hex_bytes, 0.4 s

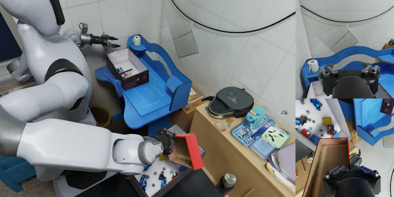R 107 646 411, 51 62 60, -23 -58 78, 3. L -196 691 1165, 91 30 27, 29 -1 -96, 90. Camera 992, 0 73 69, 100 0 0

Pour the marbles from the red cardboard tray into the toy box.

6D178A789ACA6F8BF9FFF800800800800800800000
